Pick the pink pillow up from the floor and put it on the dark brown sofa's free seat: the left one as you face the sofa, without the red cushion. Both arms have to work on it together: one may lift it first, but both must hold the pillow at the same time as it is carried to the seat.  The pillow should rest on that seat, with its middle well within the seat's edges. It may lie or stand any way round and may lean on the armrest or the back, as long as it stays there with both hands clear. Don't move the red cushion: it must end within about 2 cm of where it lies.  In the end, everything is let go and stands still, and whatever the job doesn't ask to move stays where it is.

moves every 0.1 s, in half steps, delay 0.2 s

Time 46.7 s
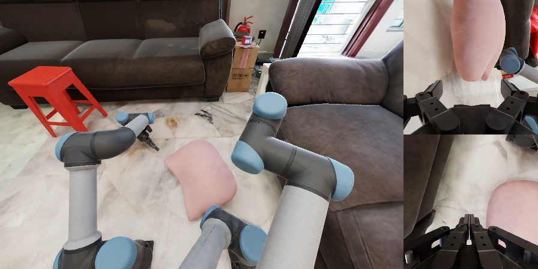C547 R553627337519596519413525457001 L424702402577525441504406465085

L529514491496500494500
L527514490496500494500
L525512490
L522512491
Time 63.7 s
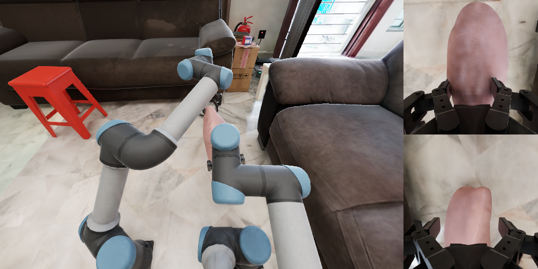C547 R522644331514596524402517490084 L510636415513597477599486499056

R498502499 L507508505
R498502499 L507508505500498506490
L507508505
R498502499 L507508505500498506490
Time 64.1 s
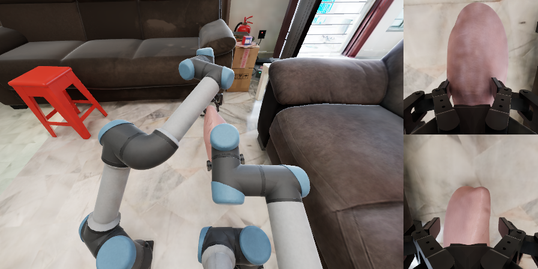C547 R522644331514596524402517490084 L511636415512597478599488498056

L507510505
L505510504
L503510503
L501510504
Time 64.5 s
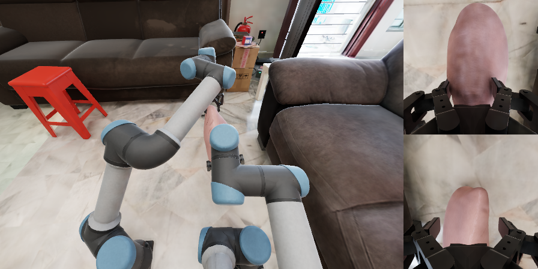C547 R522644331514596524402517490084 L511636415511597478599489499056

L501510504
L499510502
L499510502
L500508500
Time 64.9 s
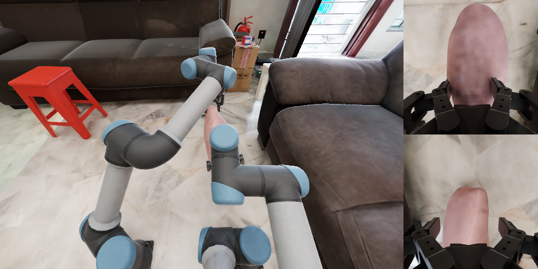C547 R522644331514596524402517490084 L512636416510597478599489499056

L500508500
L500508500
L501506498
R497512503501502498500 L501506498
R495522507 L501506498
R492534510500504494500 L500504500499500497490
R492540512501504492500 L500504500
R490544511501504492500
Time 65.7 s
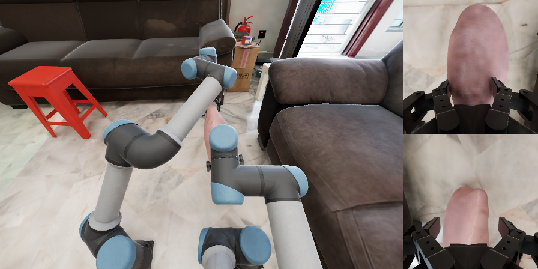C547 R522646332515596524402517490084 L512636416510597478599490499055

R490546511501504490500 L501502498497498497490
R490540509501504492500
R492542510500502494500
R497542509500502494500
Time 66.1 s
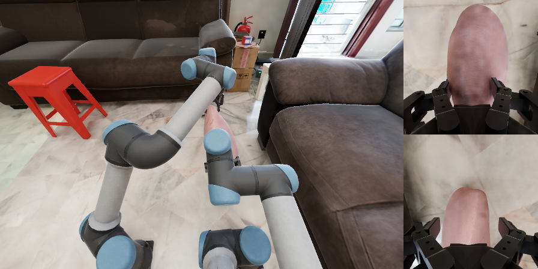C547 R520651333519595524403521492084 L511636417511597478599489500055

R499544510
R500546511
R502546511499502496500
R502544511
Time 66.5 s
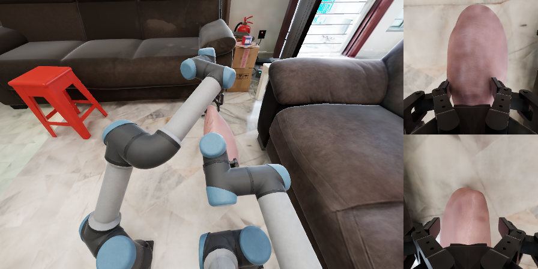C547 R520657335521595524403523493084 L511636417511597478599489500055

R503540510
R502530507
R502528507
R502526505
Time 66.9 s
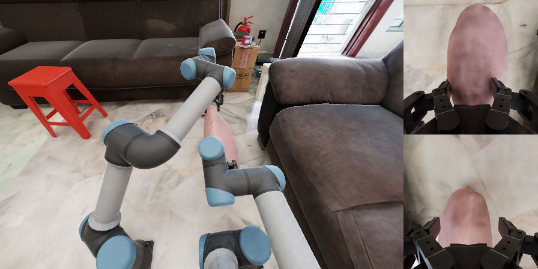C547 R520661336522594524403525494084 L511636417511597478599489500055

R504526506
R504524506
R506522506
R504522506
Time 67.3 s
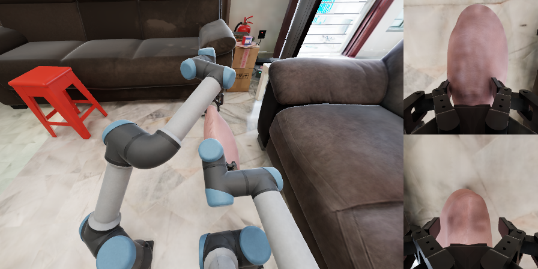C547 R521664336523594524403525493084 L511636417511597478599489500055

R504520506
R504518506
R505516504
R503514503
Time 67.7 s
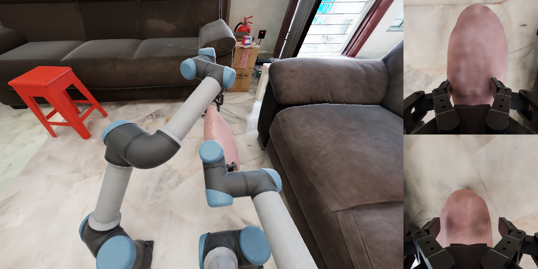C547 R521667337523594524403525493084 L511636417511597478599489500055

R503514503
R503512503
R503512503
R503510503
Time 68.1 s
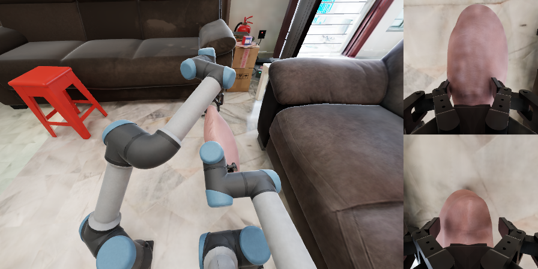C547 R522668338523594524403525493084 L511636417511597478599489500055

R503510503
R501508503501500498500
R501508503
R501508503
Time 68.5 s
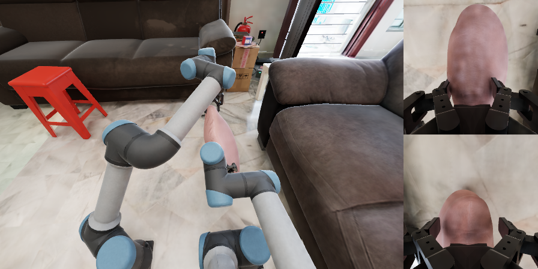C547 R522669338523594524403525493084 L511636417511597478599489500055

R501508503
R502508501
R502508501
R502508501
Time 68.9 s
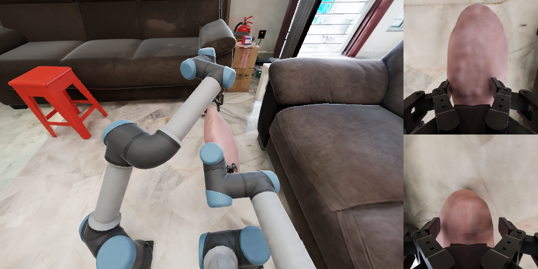C547 R522670338524594524404526494084 L511636417511597478599489500055

R502508501
R501506503500500500460
R502504501500500500460
R502502501500500500460
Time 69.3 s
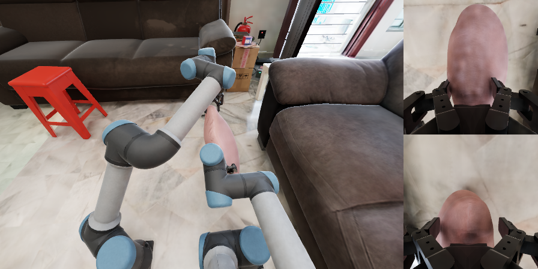C547 R522671338524594524404526493084 L511636417511597478599489500055

hold
R502502501500502500460
R502496494499500502460
R502498494499500502460
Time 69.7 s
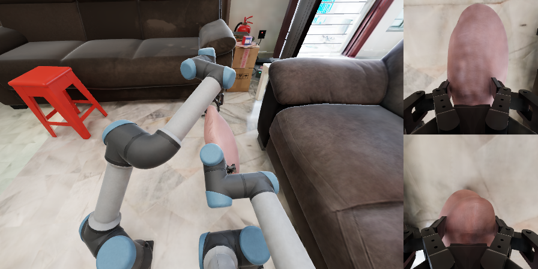C547 R522671338524594524404526494063 L511636416511597478599489500054

R502498494499500502460
R502498494
R501500496
hold
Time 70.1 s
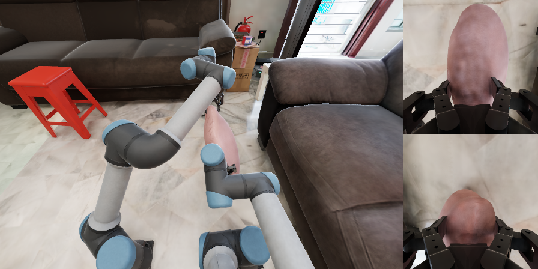C547 R523671338523594525404526493063 L512636416511597478599488500054

hold
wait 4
L500502500500500500531
L500502500500500500531
L500502500500500500531
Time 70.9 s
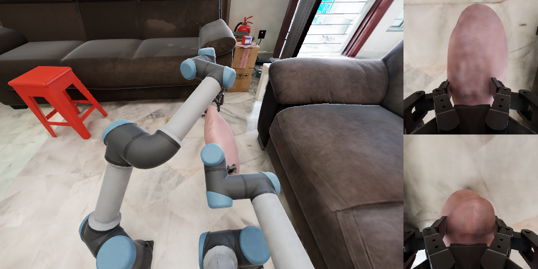C547 R523671338523594525404526493063 L512636416511597478599488500054

L500502500500500500531
L500502500500500500529
L500500500500500500514
hold
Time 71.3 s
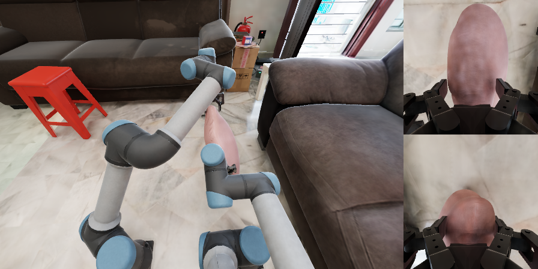C547 R523671338523594525404526493063 L512636416511597477599488500085

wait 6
L501500498507498498500
L499502496514494496500
L500502494518492496500
L498500493519492494500
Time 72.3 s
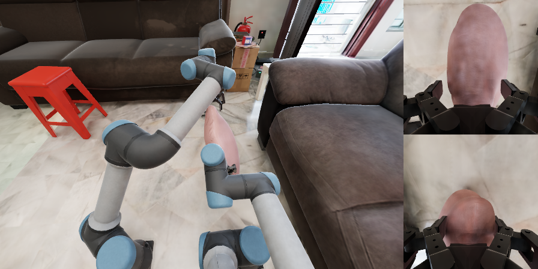C547 R523671338523594525404526493062 L512637416512597479599488501085

L498498493521492495500
L498498493521490495500
L498498493521490495500
L498498493521490495500
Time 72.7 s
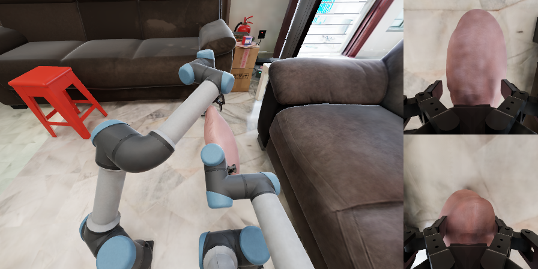C547 R523671338523594525404526493062 L512637416514598487599486503085

L498498493520490497500
L499496491520490497500
L499496491520490497500
L499496491520490497500
